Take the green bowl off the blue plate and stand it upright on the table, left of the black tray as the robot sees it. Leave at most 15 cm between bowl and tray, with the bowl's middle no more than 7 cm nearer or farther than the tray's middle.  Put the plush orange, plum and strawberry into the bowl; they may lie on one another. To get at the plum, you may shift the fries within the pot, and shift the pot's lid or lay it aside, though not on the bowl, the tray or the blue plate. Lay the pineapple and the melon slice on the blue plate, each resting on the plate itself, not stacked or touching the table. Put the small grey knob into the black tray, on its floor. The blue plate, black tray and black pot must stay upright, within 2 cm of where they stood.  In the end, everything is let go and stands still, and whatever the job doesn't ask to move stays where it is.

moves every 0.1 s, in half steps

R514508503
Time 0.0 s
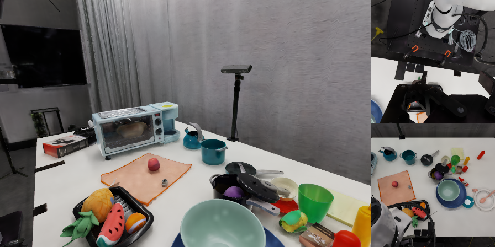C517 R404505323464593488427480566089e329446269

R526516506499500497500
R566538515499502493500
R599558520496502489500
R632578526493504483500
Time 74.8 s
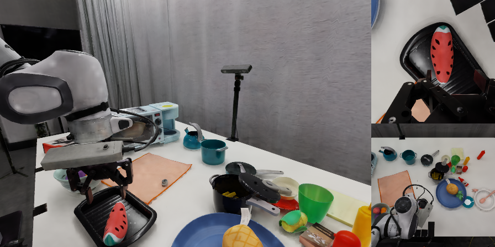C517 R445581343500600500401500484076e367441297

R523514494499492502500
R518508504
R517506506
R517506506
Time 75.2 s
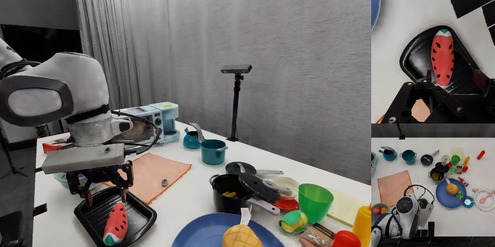C517 R445582342500600499402500482076e368441298

R517506506
R517506506
R513504504
R507504504
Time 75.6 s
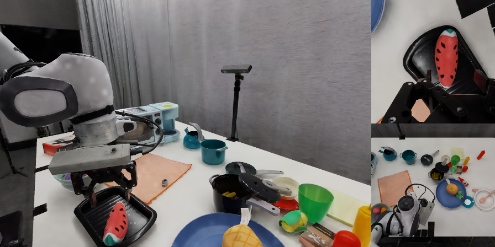C517 R447582343500600499402500481076e369441299

hold
R496500503
R495498502
R496496500
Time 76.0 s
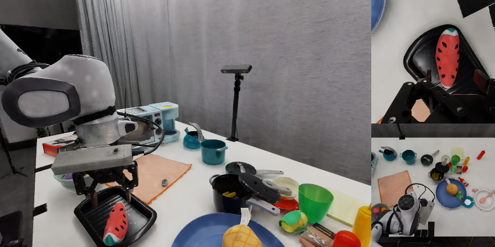C517 R448583343500600499402500480076e370442300

R496496498
R496496498
R496496498
R496496500
R496496500
R496496500
R496498500
R496498500
R495500497
R495500497
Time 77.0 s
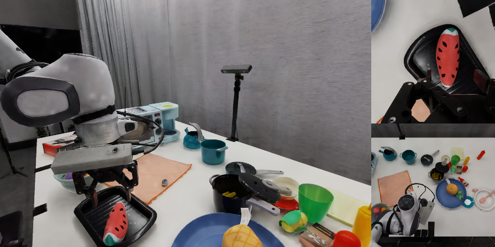C517 R448582343500600500402500480076e369441300

R496500498
hold
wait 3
R507516499503498499500
R514530498504494497500
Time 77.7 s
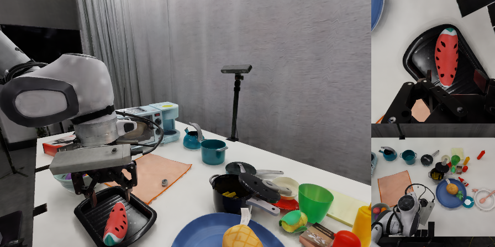C517 R447583343500600500402500481076e370442300

R517556497504492497500
R521582495499490497500
R520586492497492496500
R520582492496494498500
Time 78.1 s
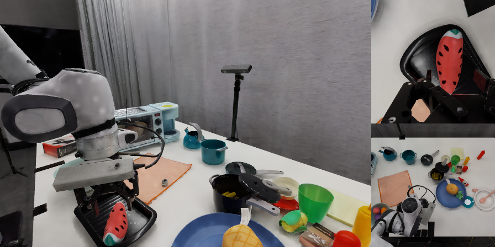C517 R448590342500600502402500479076e373443305

R517568497496496498500
R517554502
R513532502
R509516500496496500500
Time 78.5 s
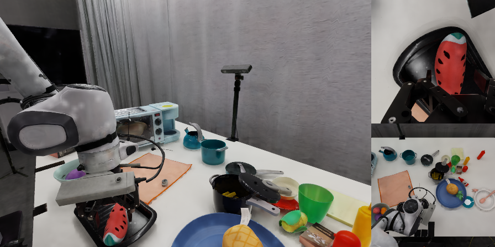C517 R447597342500600501402500478076e377445310

R511508501498496499460
R511504501498496499460
R511504501498496499460
R511504501498496499460
